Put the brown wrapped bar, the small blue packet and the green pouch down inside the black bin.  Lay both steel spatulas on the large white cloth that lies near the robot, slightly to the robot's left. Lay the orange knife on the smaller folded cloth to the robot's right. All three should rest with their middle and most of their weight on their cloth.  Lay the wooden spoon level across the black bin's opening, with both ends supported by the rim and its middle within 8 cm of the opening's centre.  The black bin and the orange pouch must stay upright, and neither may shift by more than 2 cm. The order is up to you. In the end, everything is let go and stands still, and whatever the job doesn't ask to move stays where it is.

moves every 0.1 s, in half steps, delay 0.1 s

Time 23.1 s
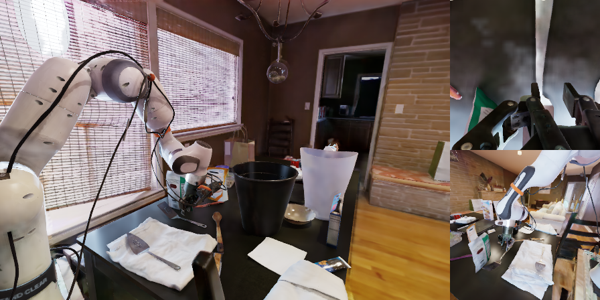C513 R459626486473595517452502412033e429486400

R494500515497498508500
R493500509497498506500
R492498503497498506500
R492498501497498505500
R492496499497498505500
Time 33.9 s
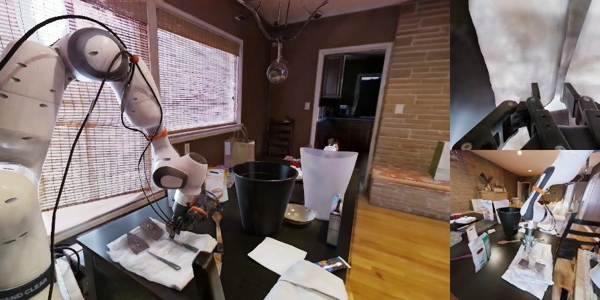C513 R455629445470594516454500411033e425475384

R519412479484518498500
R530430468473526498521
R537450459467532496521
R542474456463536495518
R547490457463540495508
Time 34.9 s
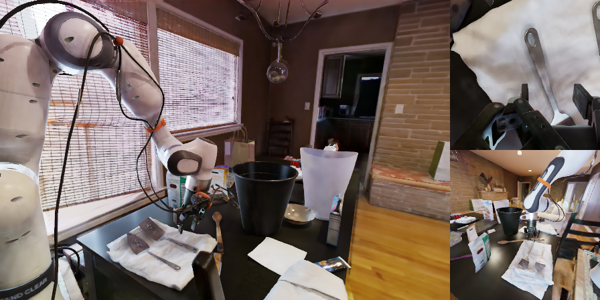C513 R471619433479598497422481440054e421472380

R559514462462544487500
R561514461462544485500
R563512461461544483500
R563512461463542481500
R563512461463542481500
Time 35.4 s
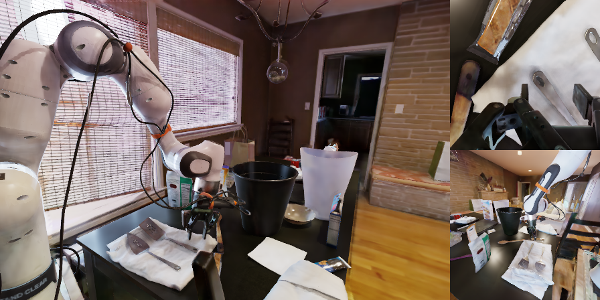C513 R481622426484597484408479467054e425475384

R565512459463542479500
R565512459464544477500
R551508471471532482500
R547506471473528481500
R543504474473526481500
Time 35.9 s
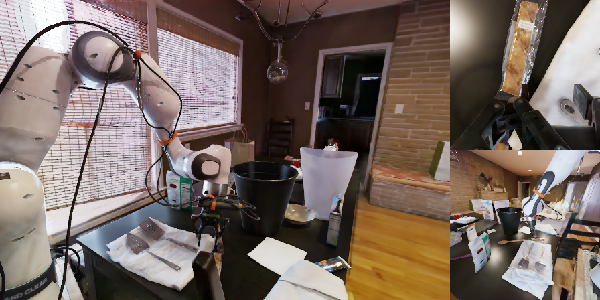C513 R490625420488595472402485491054e428479389

R543502472475526481500
R533498479480520485500
R532498480482518484500
R530496482482516486500
R528496480482514486500
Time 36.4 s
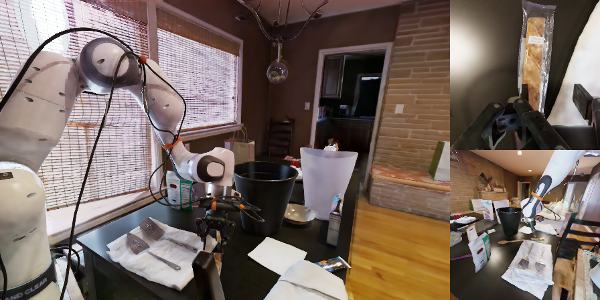C513 R494626417490594467400491502054e430481392

R528496482482514486500
R528496482482514486500
R528496482482514486500
R524494483482512488500
R520492485484508490500
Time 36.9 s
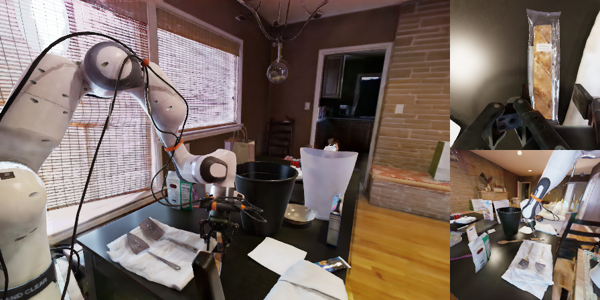C513 R497627415492593463401495510054e430483394

R515492490487506492500
R513490492489504491500
R511490492489504493500
R511490490489502493500
R507492493491502495500
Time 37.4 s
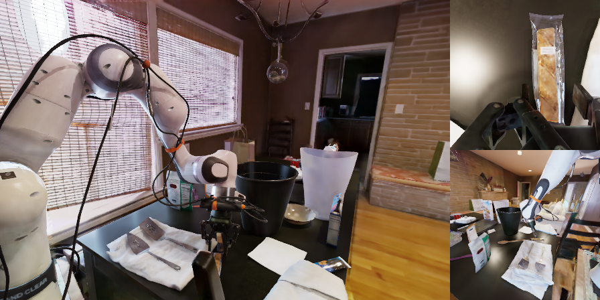C513 R499627414493591460401498512054e431484395

R505494495495502497500
hold
hold
hold
hold
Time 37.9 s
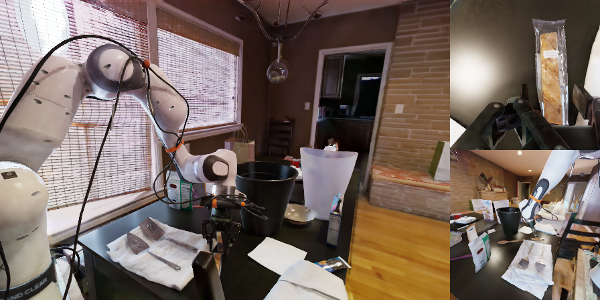C513 R500626414494590458401500513054e430484395

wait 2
R496506499
R494512497
R494514497500498500500
R491518495
R491520495
R492518497502496498500
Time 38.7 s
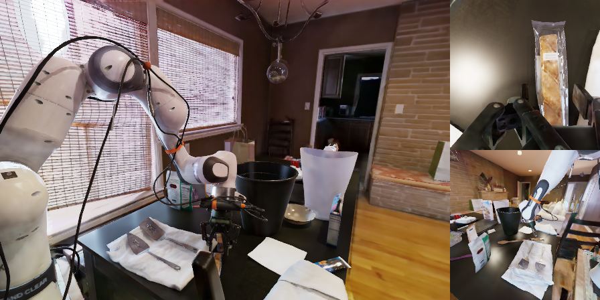C513 R499628413494590456401500513054e431485396

R494520497
R494522499506496497500
R494520499506498497500
R495522497506498497500
R497522496506498497500
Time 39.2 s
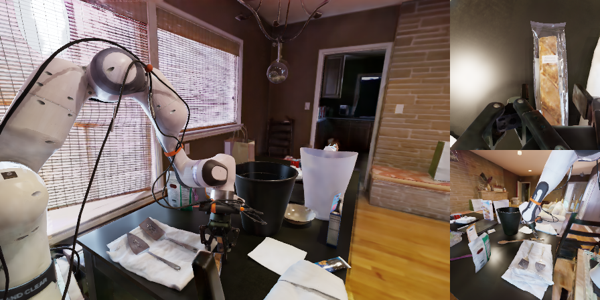C513 R498630412494589455401499512054e431486397

R497522496506498497500
R499524494506498497500
R499524494506500497500
R501522494506500497500
R501522494506500497500
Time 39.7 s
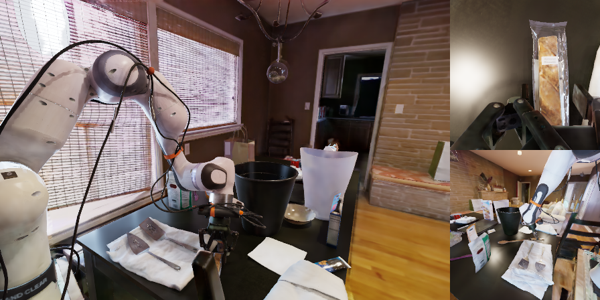C513 R497633410494589455401499512054e432487398

R501524494506500497500
R501522494506500497500
R501524496506500497500
R501524496506500497500
R502522498508500497500
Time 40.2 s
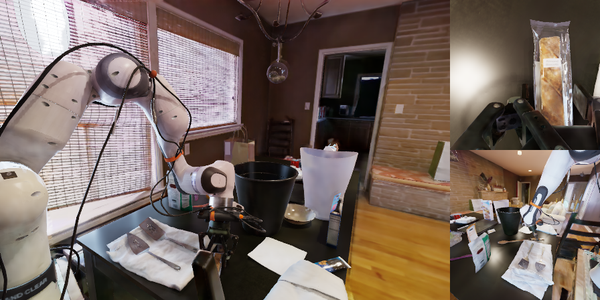C513 R497636409494589455401499512054e433488399

R500524498508500497500
R500526500508500497500
R500524500506500497500
R500524500506500497500
R500500500500500500500
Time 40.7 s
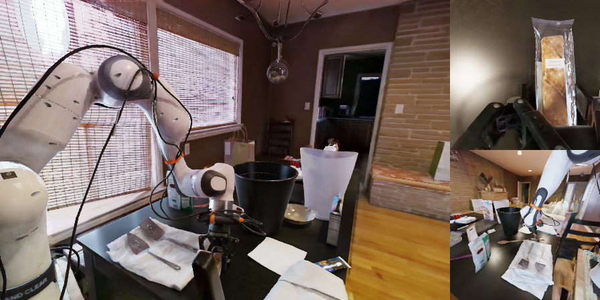C513 R498638409495589455401500511054e434489399

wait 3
R500498500
hold
R500498500500500500460
R498498500500500500460
R500498500500500500460
R498500500502500500460
R498500500502500500470
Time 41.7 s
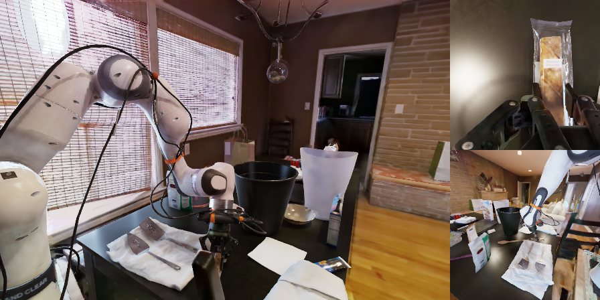C513 R498637409495589455401500511029e433489399

R498502498502500500473
R498502498502500500473
R498502498502500500473
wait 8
R498454500
R498406500502498502490
R498362502505492503490
R496326501507488505490
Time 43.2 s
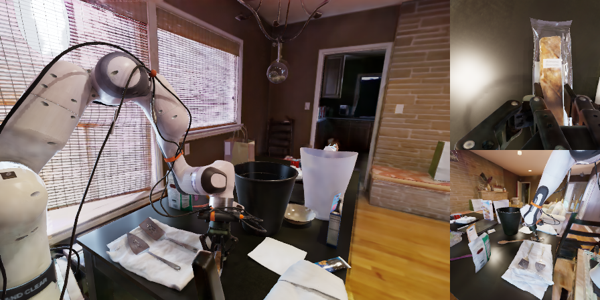C513 R498633409495589456401500511027e432486397

R494358497505488507490
R494358503507484509490
R497360510508480511490
R506354529508476511490
R512346547510474511490
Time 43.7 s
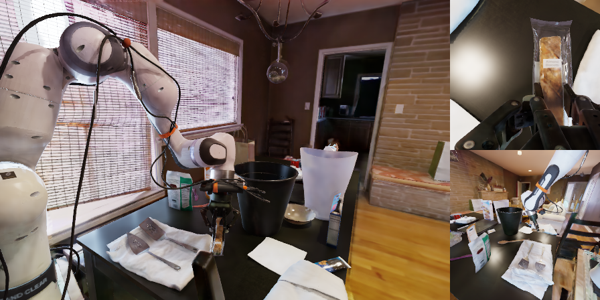C513 R500609412497592460400498504027e424475385

R521344566510474511490
R527348577510474513490
R531358591510474513490
R532366601512474514490
R533374607512474514490
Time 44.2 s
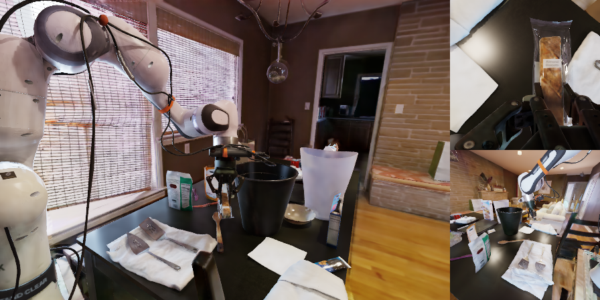C513 R506580425502594467401497487027e418470379

R533378610510474517490
R538382614510474515490
R540386618510474515490
R543390621510474515490
R543392623510472515490
